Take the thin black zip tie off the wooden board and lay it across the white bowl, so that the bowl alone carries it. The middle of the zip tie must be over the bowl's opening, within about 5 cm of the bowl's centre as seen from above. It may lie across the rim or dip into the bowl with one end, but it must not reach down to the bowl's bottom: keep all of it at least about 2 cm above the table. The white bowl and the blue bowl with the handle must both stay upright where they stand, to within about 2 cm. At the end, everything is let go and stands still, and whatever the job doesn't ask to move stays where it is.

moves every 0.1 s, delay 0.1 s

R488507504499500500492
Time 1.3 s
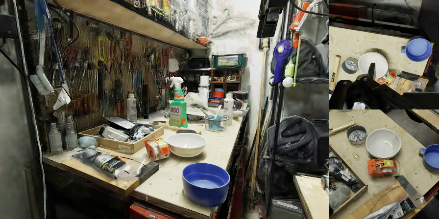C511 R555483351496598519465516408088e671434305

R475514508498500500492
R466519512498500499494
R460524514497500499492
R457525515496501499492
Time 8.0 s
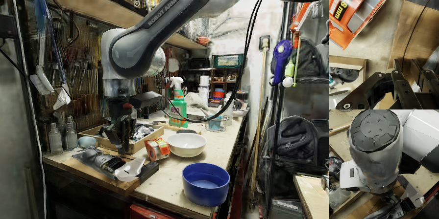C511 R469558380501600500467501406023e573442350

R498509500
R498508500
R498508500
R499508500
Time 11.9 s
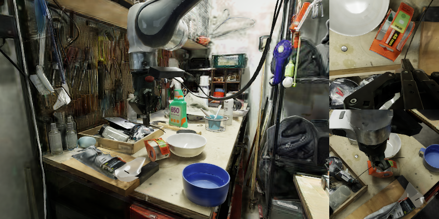C511 R489539393502600502445503417001e590429346

R543498504498501502500
R544500503497501502500
R550503505497501502500
R540502503498500502500
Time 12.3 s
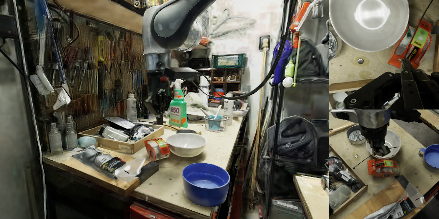C511 R500540397502600502442503418001e596425345

R540506503498500502500
R539510502498500502500
R539513503498500502500
R536512503498500502500
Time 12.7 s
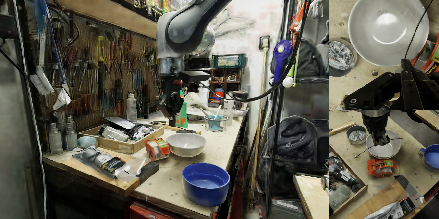C511 R511544400502600502441503420001e600424344

R528512501498500502500
R521511498498499502500
R515510496498498502500
R512509496498498502500
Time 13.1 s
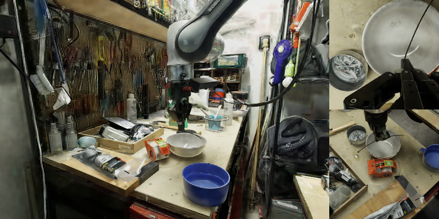C511 R517549402503600502440503420001e602423344

R511508497498498502500
R510507498498499502500
R509507498498499502500
R508507499498498502500
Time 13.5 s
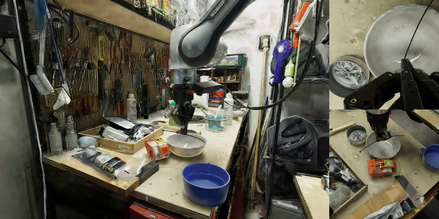C511 R519551402502600502440503420001e602423344

R507507499498498502500
R506505499498498502500
R504503498
R503502498
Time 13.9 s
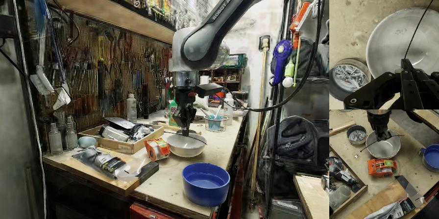C511 R520553402502600502440502420001e602423344

R503501498
R503501498
R503501498
R502501499
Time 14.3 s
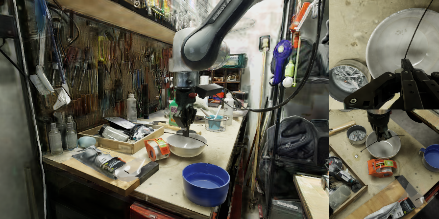C511 R520553402501600501441501420001e602423345

R502500499
R500499498
R499499497
R499498497
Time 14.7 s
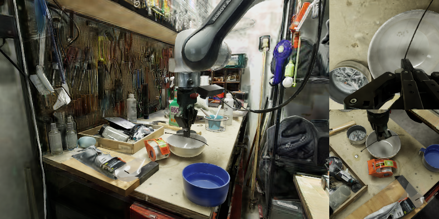C511 R521554402500600500441500419001e602423345

R500498498
hold
R501498500
R501498500
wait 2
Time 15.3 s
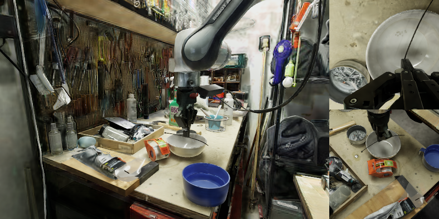C511 R520553401500600500441500419001e602423345

hold
hold
hold
hold
R500500500500501500540
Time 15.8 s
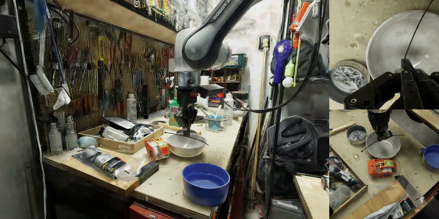C511 R521553401500600500441500419001e603423344

R500500500500501500540
R500500500500501500537
R500500500500501500527
R500500500500501500518
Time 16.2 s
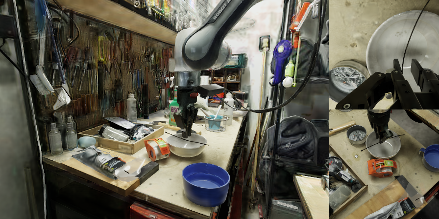C511 R521553401500600500441500419032e603423344

R500500500500500500508
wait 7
R500494500
R500488500
R500469500500500500524
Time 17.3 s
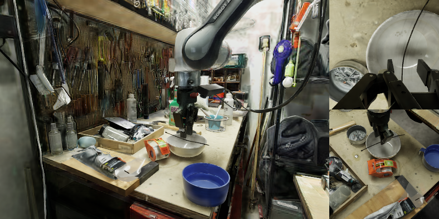C511 R520552402500600500441500419041e604422344

R501452499500500499524
R501438499499500499540
R500431500500500499534
R500449500500500499525
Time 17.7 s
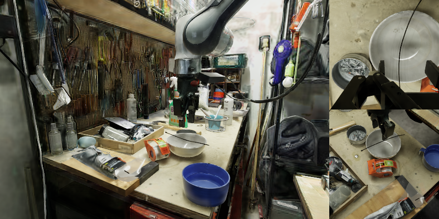C511 R521538401499600500441500419073e609420340

R499471500499500499515
R499490500499500498506
R498501501
R497503501
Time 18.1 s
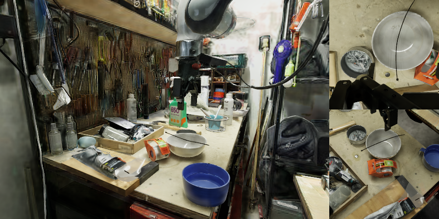C511 R521530401499600501441500419088e613419337

R497503502
R496502502
R496501503
R496500503
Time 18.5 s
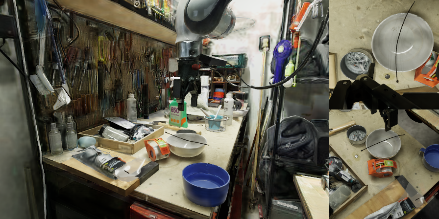C511 R521531401500600500441500419088e612419337

R497500502
hold
hold
hold
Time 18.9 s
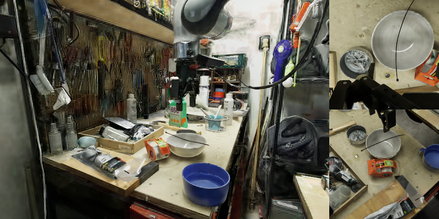C511 R520531402501600500441500419088e611419338

hold
hold
hold
hold
hold
R502499500
R502499500
R502499500
R502499500
R502499500
R502499500
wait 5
R501501499
R501501499
hold
hold
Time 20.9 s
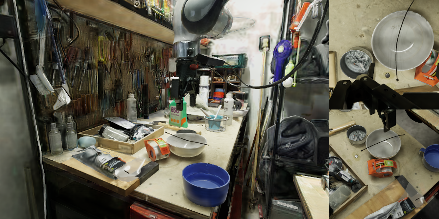C511 R521531401501600500441500419088e612419338

hold
hold
hold
hold
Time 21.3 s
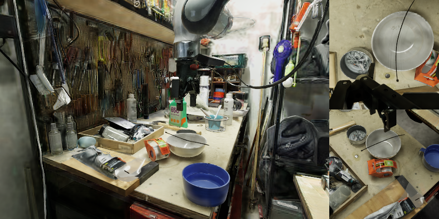C511 R521531401501600500441500419088e612419338

done
